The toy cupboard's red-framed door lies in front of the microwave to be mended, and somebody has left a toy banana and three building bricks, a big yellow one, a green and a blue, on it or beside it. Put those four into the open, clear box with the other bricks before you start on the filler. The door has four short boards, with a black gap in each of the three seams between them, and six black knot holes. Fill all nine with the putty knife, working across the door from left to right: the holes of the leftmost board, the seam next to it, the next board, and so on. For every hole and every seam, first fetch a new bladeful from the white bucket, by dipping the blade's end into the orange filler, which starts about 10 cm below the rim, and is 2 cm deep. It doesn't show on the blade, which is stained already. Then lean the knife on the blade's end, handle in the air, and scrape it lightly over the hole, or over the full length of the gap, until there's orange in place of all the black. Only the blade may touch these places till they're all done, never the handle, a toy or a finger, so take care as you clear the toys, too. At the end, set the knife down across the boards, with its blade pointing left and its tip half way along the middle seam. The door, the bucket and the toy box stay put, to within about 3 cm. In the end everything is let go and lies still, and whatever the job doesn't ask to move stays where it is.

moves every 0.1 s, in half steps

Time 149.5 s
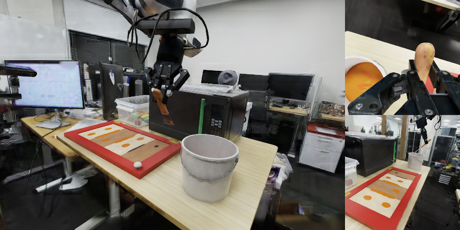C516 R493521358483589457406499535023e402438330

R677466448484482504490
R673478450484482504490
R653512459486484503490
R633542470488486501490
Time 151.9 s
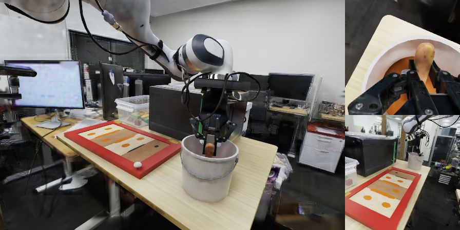C516 R526555349487584448403499523023e429462341

hold
R500480498
R499460496
R499420494
R496386493
R490348492
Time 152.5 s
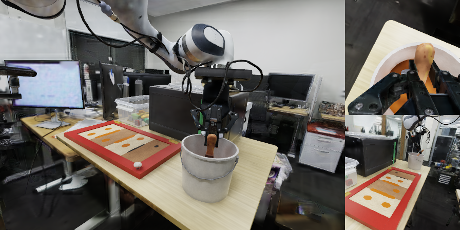C516 R526545349488584448403501524023e427459340

R488326492
R474338504501502504490
R462360515503504503490
R435412539505506503490
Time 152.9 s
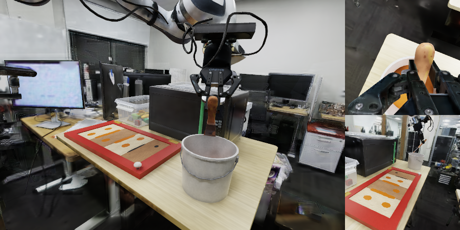C516 R524524348488585448403502526023e423454337

R411454561507510503490
R382504586509516502490
R358538598509520504490
R344558599511522502490
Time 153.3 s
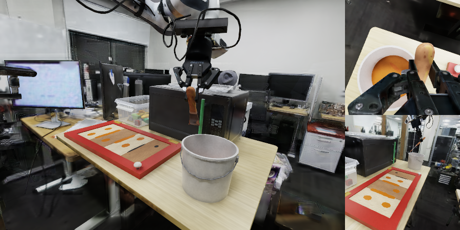C516 R509521362486587452405502533023e415448338

R342564599512522499490
R343566595514524499490
R342562591516524498490
R344562591516524496490
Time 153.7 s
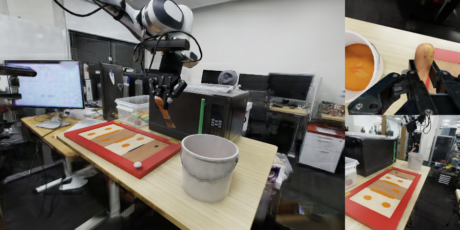C516 R488531378483589458410502543023e406443338

R346560590516524496490
R352568587516524496490
R359574583514524497490
R385586563512520499490
